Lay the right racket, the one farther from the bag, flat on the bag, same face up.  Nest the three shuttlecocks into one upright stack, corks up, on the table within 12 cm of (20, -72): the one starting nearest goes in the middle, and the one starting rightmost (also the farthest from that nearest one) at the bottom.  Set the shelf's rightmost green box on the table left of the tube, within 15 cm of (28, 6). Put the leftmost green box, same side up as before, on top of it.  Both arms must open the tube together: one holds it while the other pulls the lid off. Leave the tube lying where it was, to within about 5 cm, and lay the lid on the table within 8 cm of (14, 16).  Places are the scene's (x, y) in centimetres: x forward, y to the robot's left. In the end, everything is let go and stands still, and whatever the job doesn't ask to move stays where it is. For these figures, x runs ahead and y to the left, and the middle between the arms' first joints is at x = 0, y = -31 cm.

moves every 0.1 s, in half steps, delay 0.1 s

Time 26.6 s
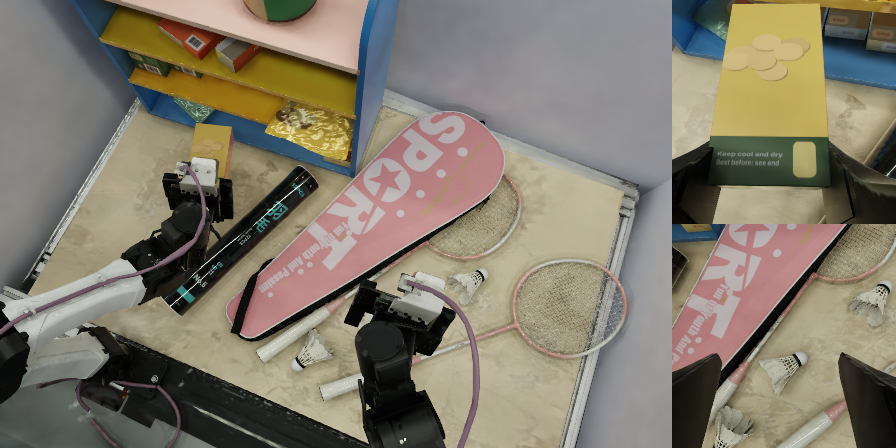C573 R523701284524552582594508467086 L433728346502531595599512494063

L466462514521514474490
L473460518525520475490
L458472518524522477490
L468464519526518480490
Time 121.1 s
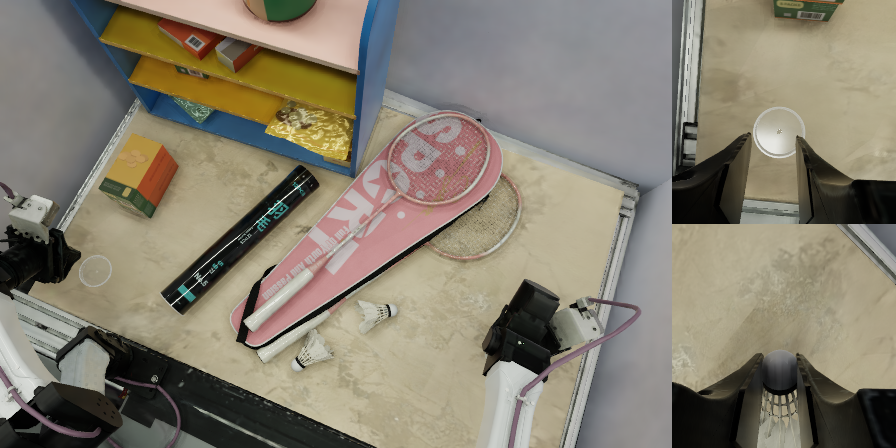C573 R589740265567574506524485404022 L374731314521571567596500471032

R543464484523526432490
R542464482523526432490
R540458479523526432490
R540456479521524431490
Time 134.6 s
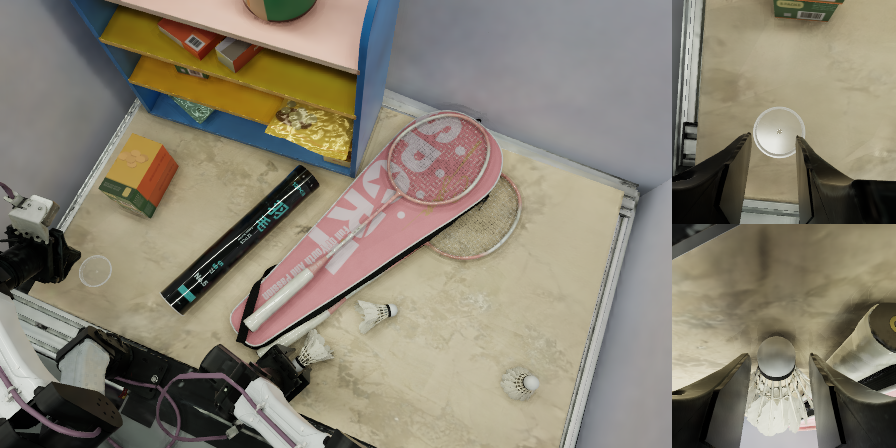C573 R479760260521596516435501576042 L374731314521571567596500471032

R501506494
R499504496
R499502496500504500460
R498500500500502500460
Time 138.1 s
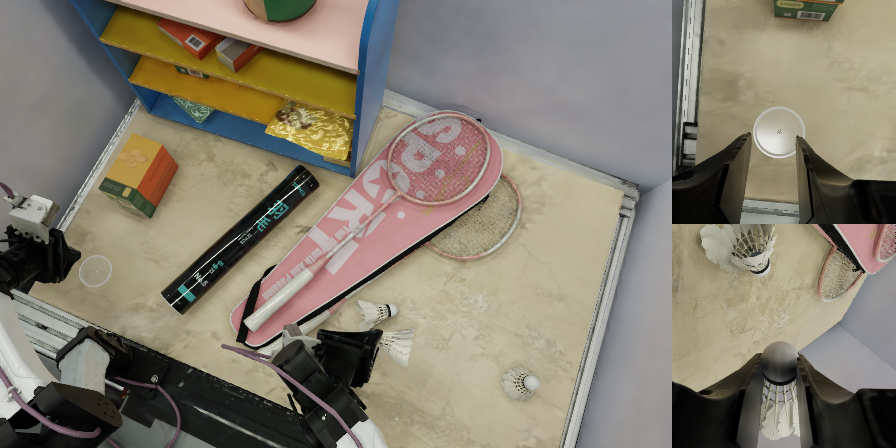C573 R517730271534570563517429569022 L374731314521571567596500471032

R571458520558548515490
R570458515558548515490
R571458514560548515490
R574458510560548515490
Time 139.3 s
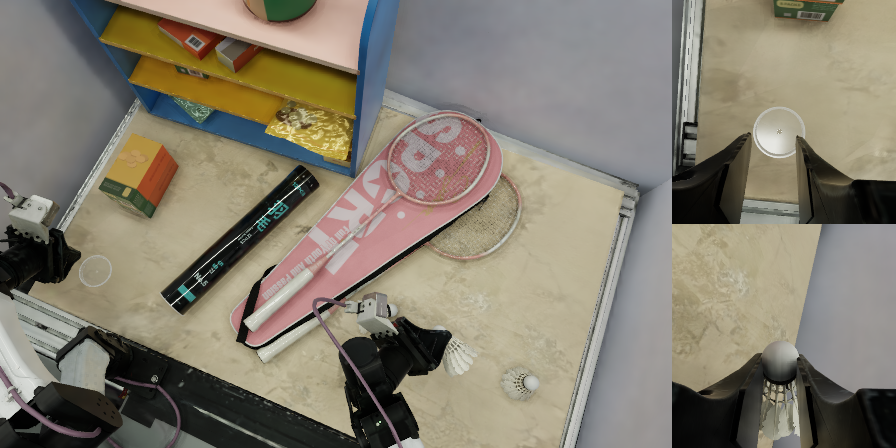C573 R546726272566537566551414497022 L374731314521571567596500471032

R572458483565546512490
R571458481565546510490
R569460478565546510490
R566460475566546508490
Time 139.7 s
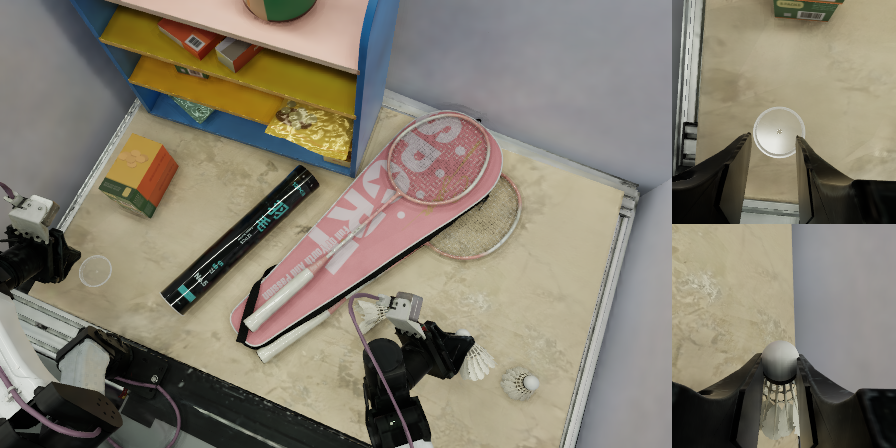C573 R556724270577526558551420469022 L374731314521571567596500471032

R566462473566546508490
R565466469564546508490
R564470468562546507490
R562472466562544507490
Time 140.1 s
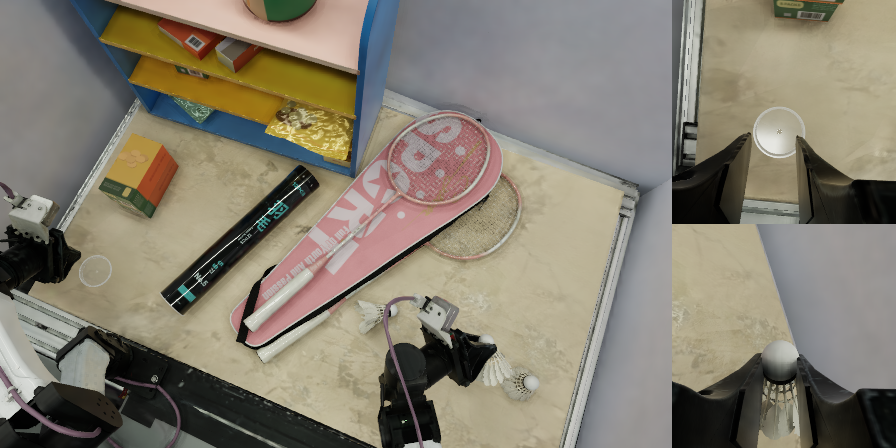C573 R566721267587516547544432442022 L374731314521571567596500471032

R561474464563544505490
R560476459563544505490
R558476459561544503490
R554478456561542503490
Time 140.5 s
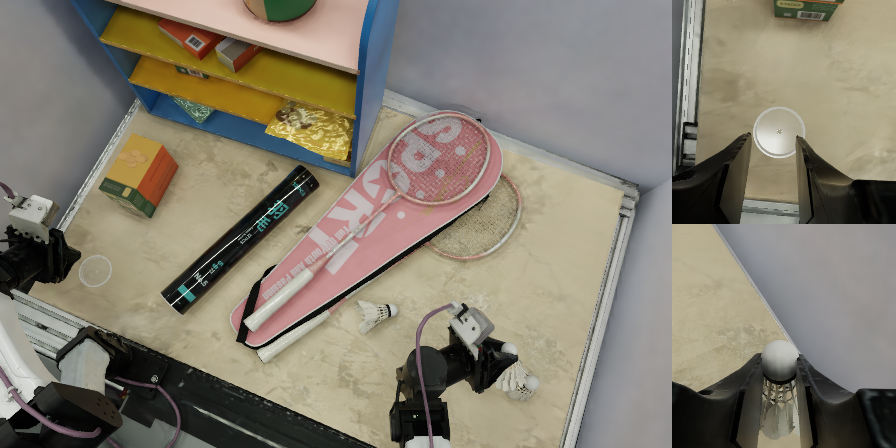C573 R575720262594510532532448421022 L374731314521571567596500471032

R552480455561542503490
R549480452562542501490
R544482455558538500490
R534484463548530499490
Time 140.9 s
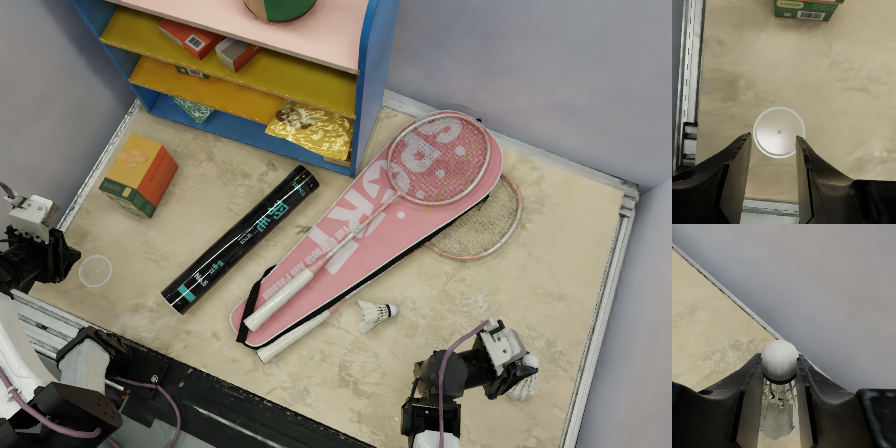C573 R583719257599506516517468407022 L374731314521571567596500471032

R529484468544526499490
R524486471537524499490
R521488472533522498490
R520486476532520498490
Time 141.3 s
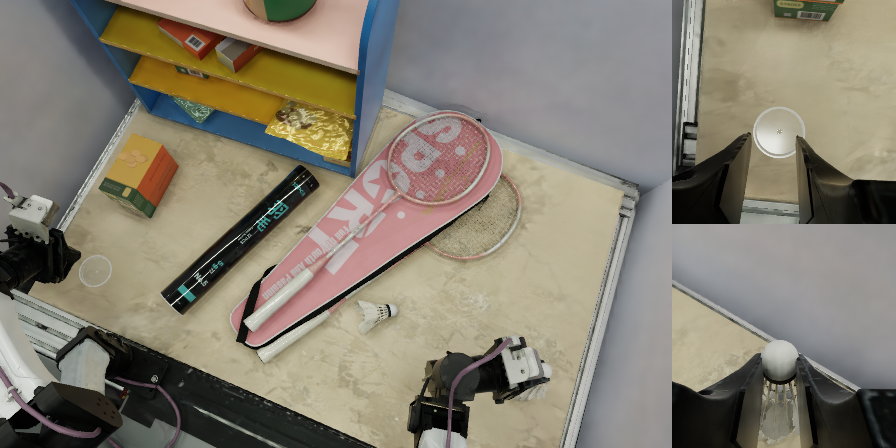C573 R586718254600505506507481402022 L374731314521571567596500471032

R515486481527518499490
R515484481525518498490
R517482482525518498490
R519482480523518498490
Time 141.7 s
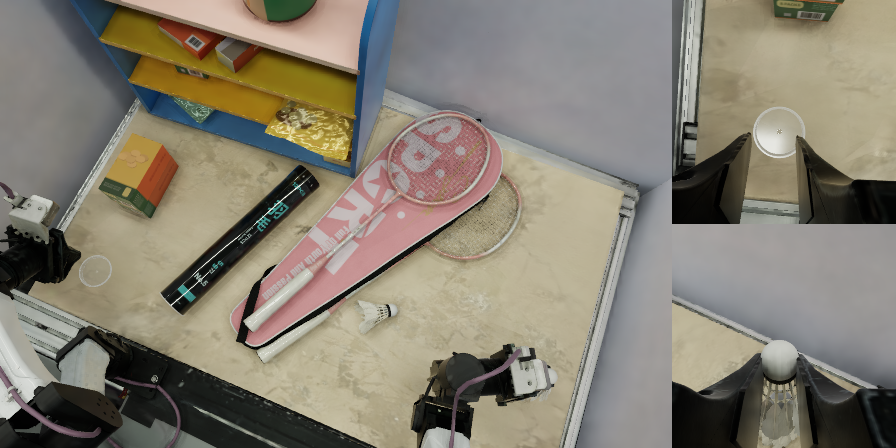C573 R588719252600505501501490401022 L374731314521571567596500471032

R514482485519514497490
R508482492515510498490
R505482495513508497490
R505482495511508497490
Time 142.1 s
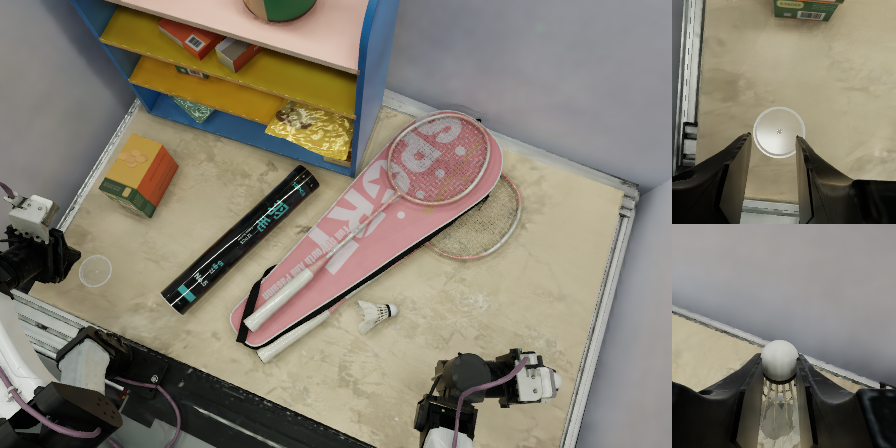C573 R589719251600505498498494400022 L374731314521571567596500471032

R505480495511506499490
R503480495509506498490
R503480495509506498490
R501486494507504498490
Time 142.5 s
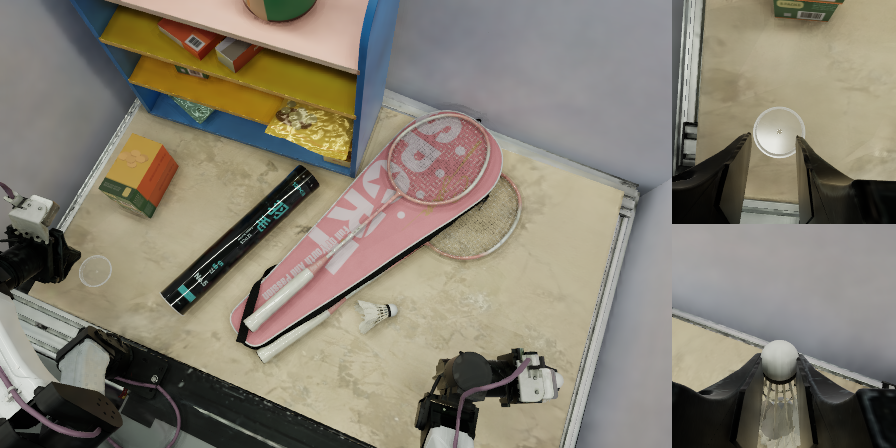C573 R590718251600505496496496400022 L374731314521571567596500471032

R501492494
R501494496
R500496500
hold
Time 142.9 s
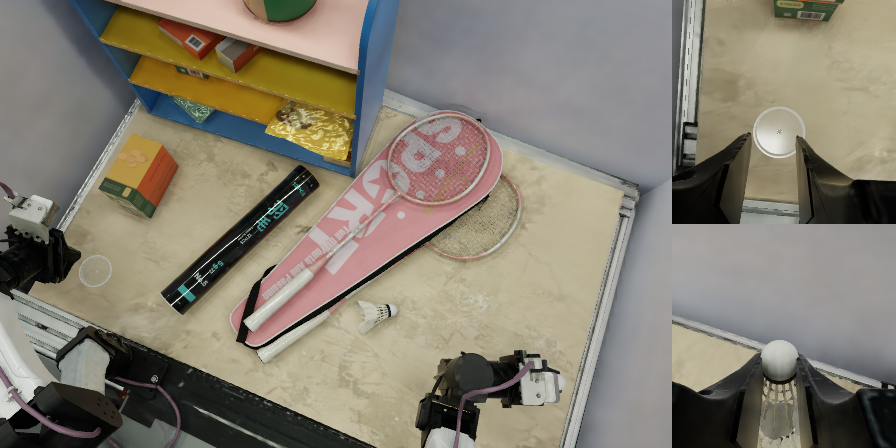C573 R590717250600504495495498400022 L374731314521571567596500471032

hold
hold
R500526502
R500552502
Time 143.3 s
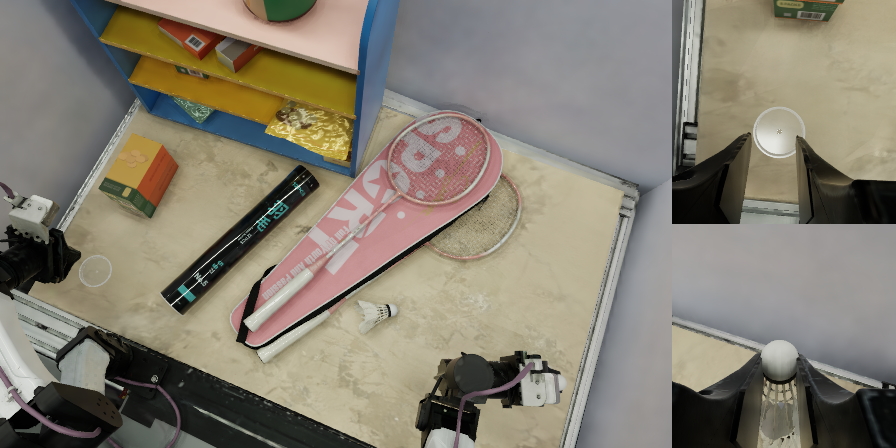C573 R590716250600504495495500400022 L374731314521571567596500471032

R498576500
R497588495
R496568493
R497550495
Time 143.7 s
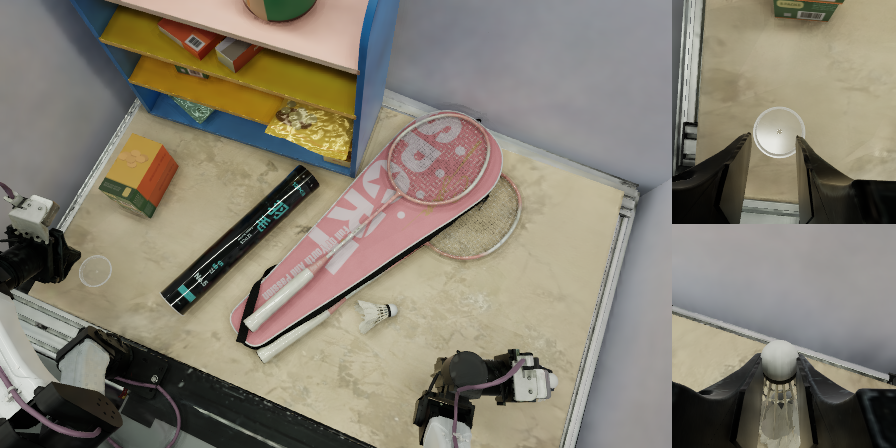C573 R590727250600505495495496400022 L374731314521571567596500471032

R497540495507500498490
R498538493
R496532493
R496526491
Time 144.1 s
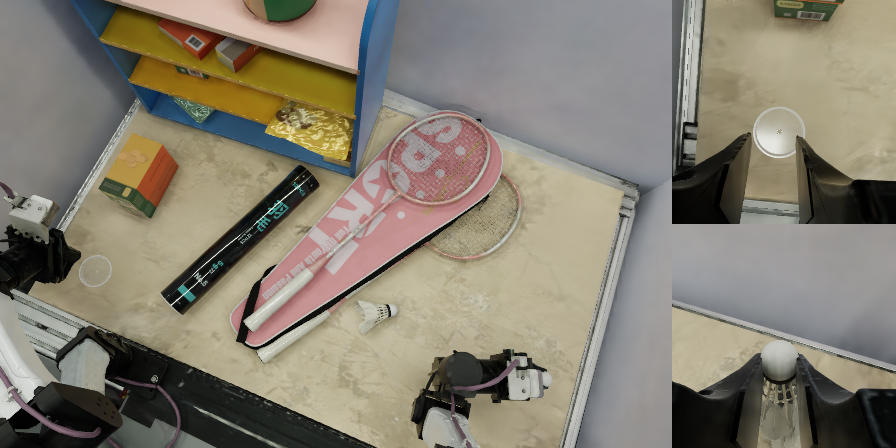C573 R591732251600504495495498400022 L374731314521571567596500471032

R494526490
R495532488
R495534486
R495532486
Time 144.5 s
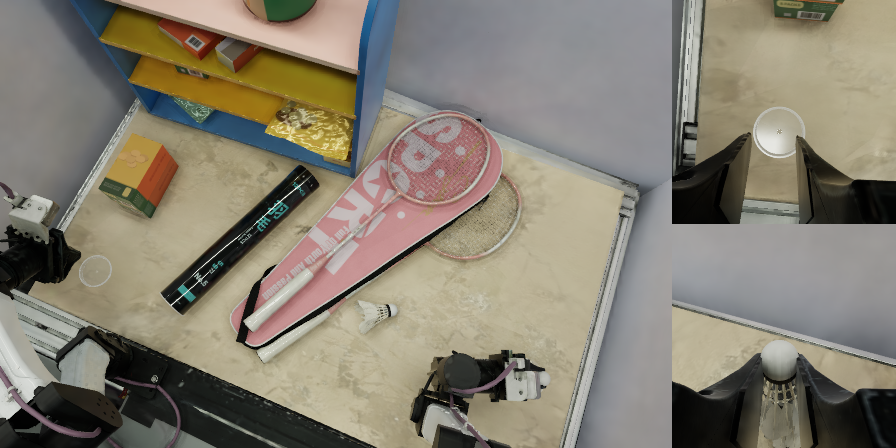C573 R591734251600503494494500400022 L374731314521571567596500471032

R495526486
R495520488
R495516488
R495514488495498503490
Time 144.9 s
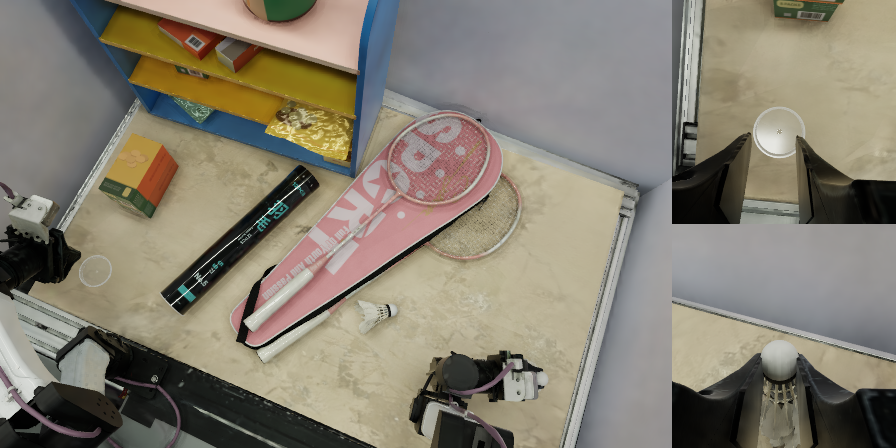C573 R591735251600503494494501400022 L374731314521571567596500471032

R495516488493498502490
R495516488493498502529
R494514490493498502529
R497510495495498503526
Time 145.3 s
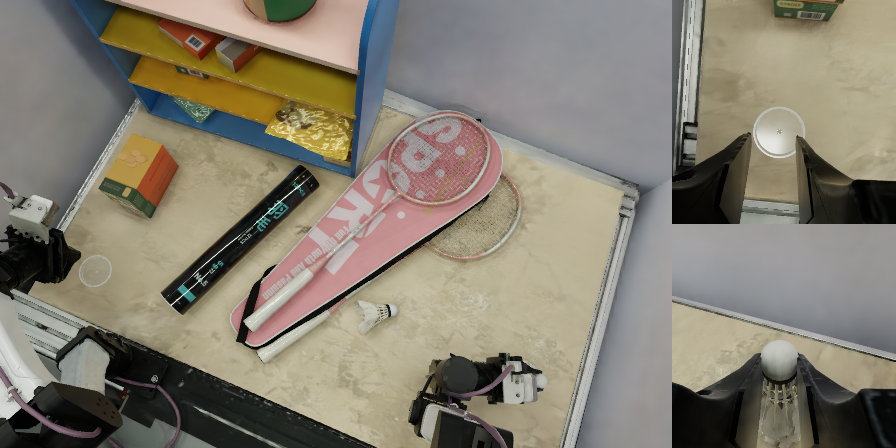C573 R590737250600504494494500400048 L374731314521571567596500471032

R498506500
R500506500
hold
hold
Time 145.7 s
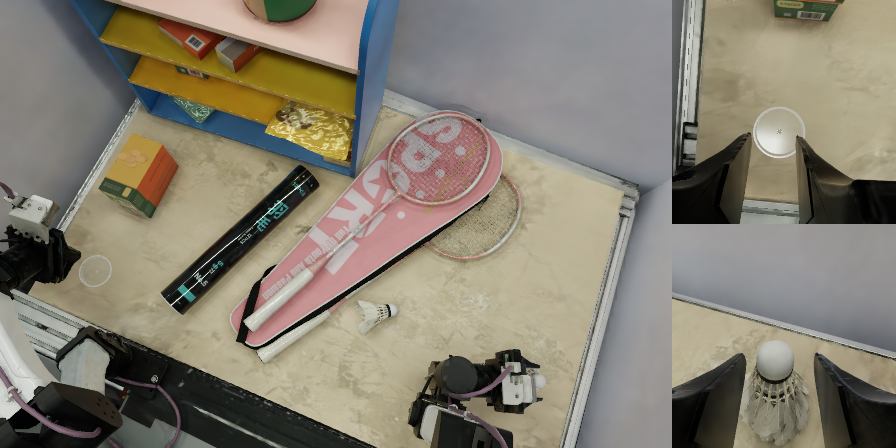C573 R590738249600504494494499400049 L374731314521571567596500471032

hold
hold
hold
R500496500
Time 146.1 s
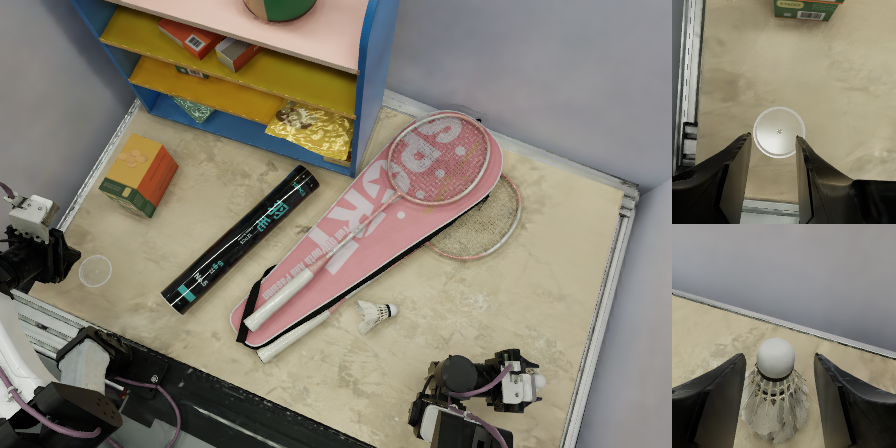C573 R590738250600505495495498400049 L374731314521571567596500471032

R500496500
R500496500
hold
hold
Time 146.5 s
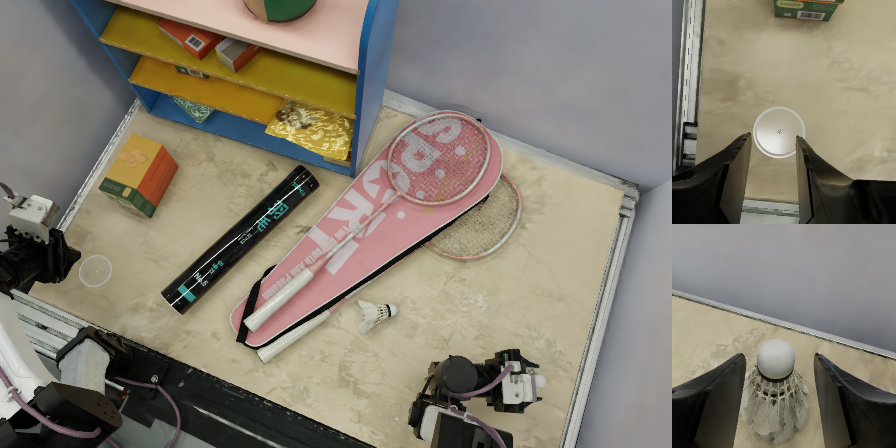C573 R590738250600505495495498400049 L374731314521571567596500471032

hold
R496470501
R491444502
R483428520499492506500
R473432541493484513500
R467470568482474522500
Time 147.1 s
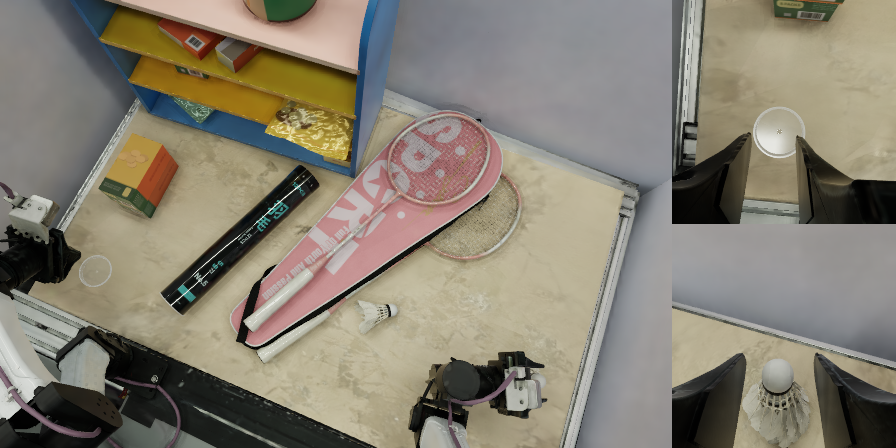C573 R588726251600504498498506400049 L374731314521571567596500471032

R464508580472466530500
R459542581464460536500
R456552578467460541500
R451542574474462545500
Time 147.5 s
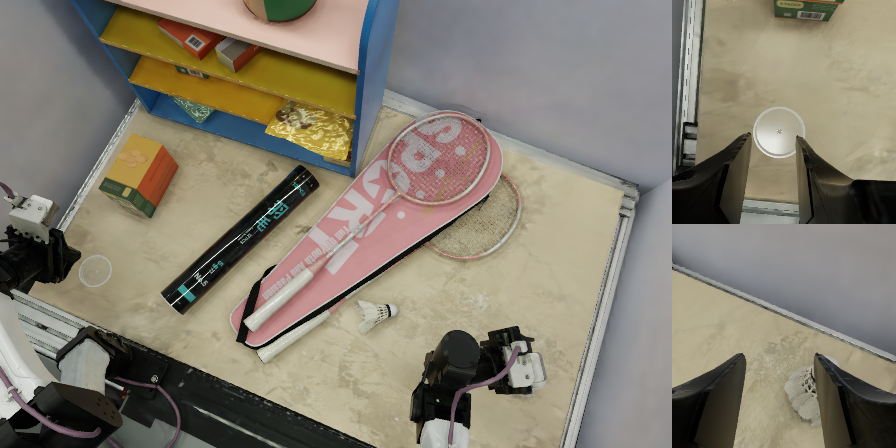C573 R583725263597518515515498401049 L374731314521571567596500471032

R447534571480464547500
R442534566482468549500
R438538559481470551500
R434538551480474555500
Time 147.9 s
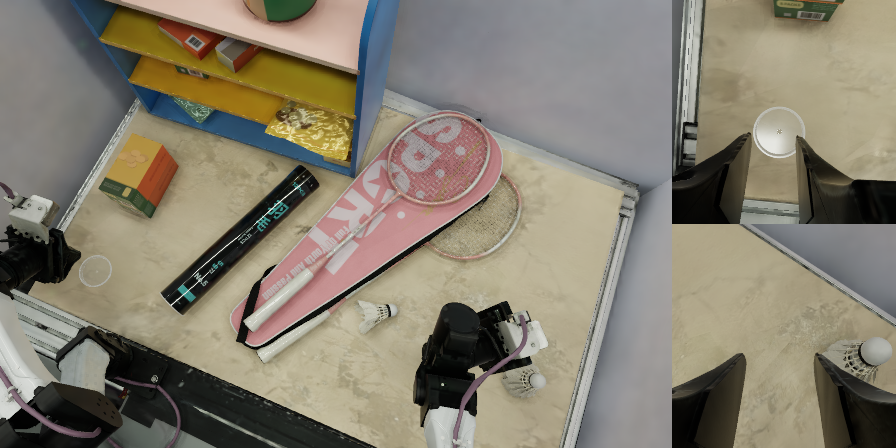C573 R577727273587540528532498405049 L374731314521571567596500471032

R431532545480476555500
R430528540482480555500
R427528535482482555500
R425528529482486557500
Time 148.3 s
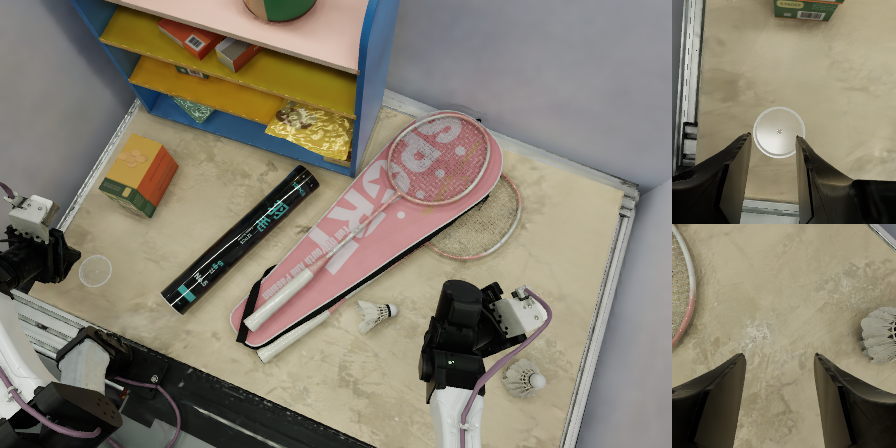C573 R568729280571562533542501409049 L374731314521571567596500471032

R423526526480490557500
R424522522480494557500
R423520518480496557500
R423520512478498556500
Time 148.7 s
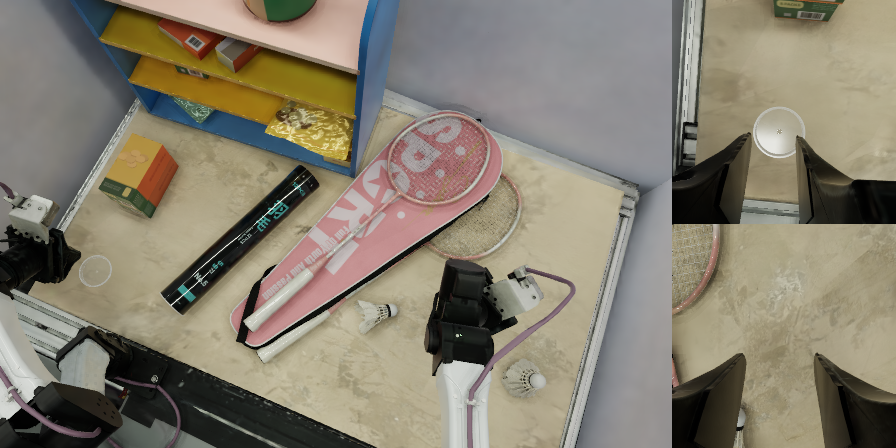C573 R558732284550581531545506411049 L374731314521571567596500471032

R424518508478502556500
R425516504476504556500
R427516502476508556500
R426514500474510553500
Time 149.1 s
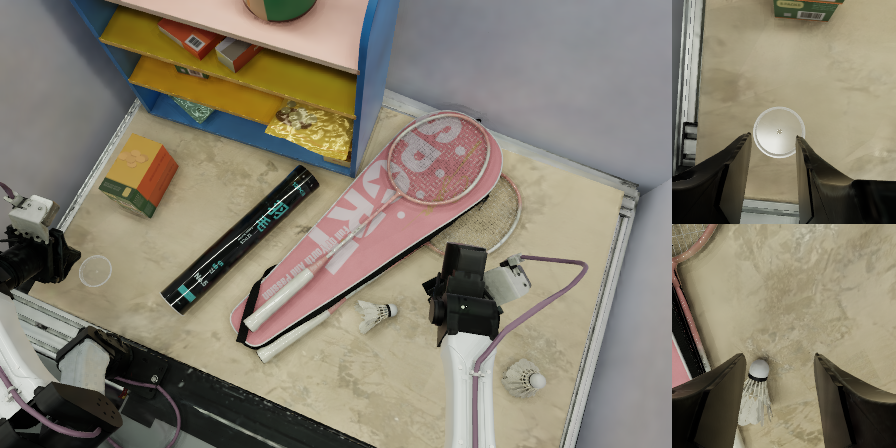C573 R548734286527594522542509410049 L374731314521571567596500471032

R426512498474512553500
R428510499472514553500
R431510497470516552500
R433508498469518550500
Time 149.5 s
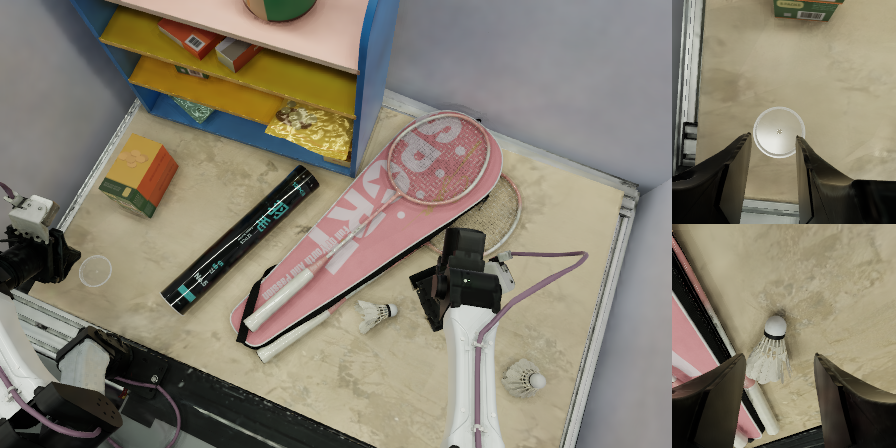C573 R538735287504599510535509407049 L374731314521571567596500471032

R433508496467520549500
R440518493470518544500
R448526493474516537500
R459532492478512530500
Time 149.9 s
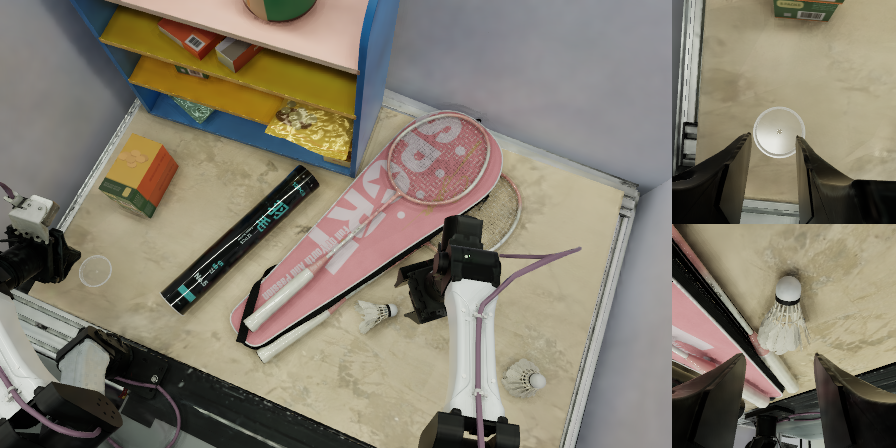C573 R530738288484599499526504404049 L374731314521571567596500471032

R470526495484510523500
R481528495488506516492
R489530493489504510492
R494536492490502506494
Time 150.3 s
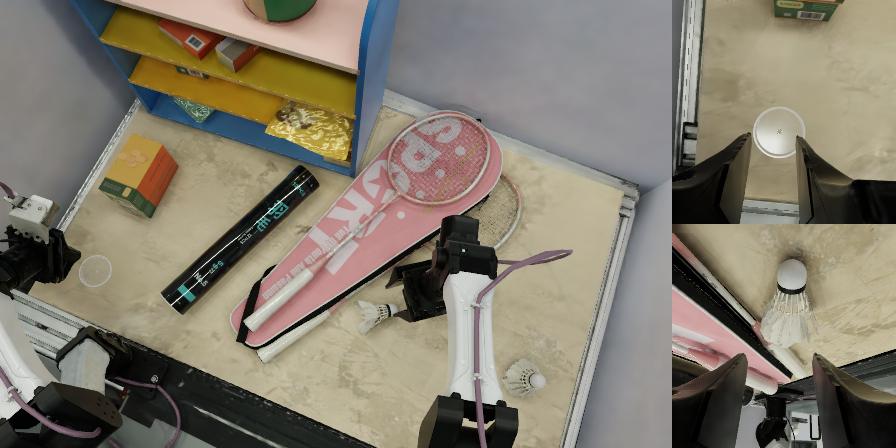C573 R527740287476597497523502403042 L374731314521571567596500471032

R497538495491502504500
R499538498493502504500
R498538500493502502500
R498536500493502502500
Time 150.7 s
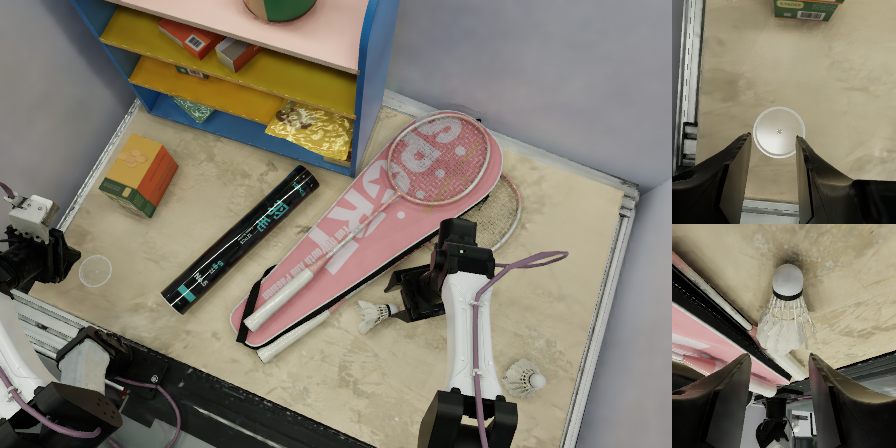C573 R526743287476597496523501403042 L374731314521571567596500471032

R500530500493502502500
R500524498493502502500
R499520498493500502500
R499520496493500502500
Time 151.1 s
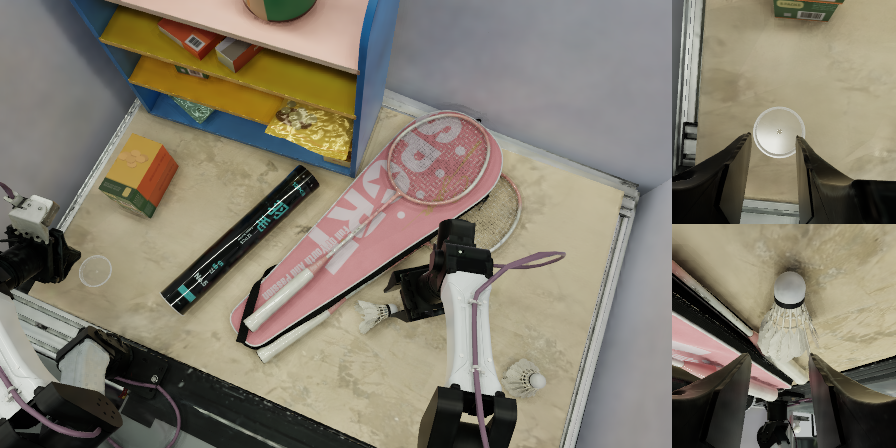C573 R526744287476597496522501402042 L374731314521571567596500471032

R499520496493500502500
R499520496493500502500
R500518494493500502500
R499510496
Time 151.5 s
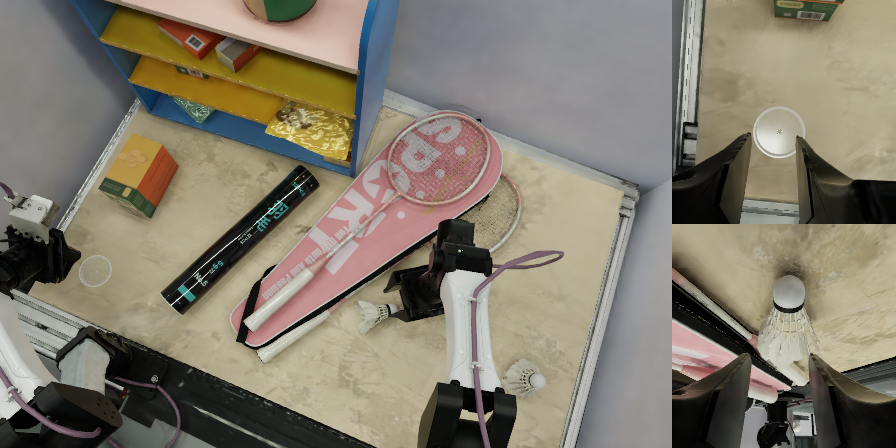C573 R526746287475597493522499402042 L374731314521571567596500471032

hold
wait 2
R503516497
R504534493500496500500
R504534493
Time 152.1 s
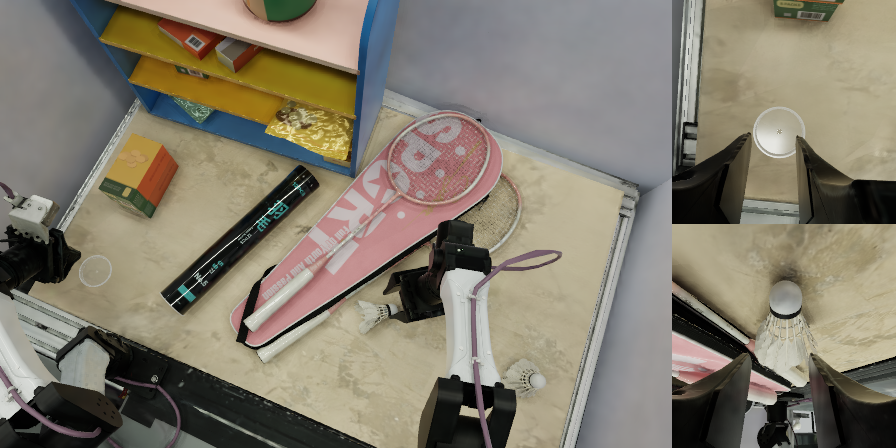C573 R526748286474596492522498402042 L374731314521571567596500471032

R502538499
R503536505504494499500
R501536504504494499500
R501530504504494499500
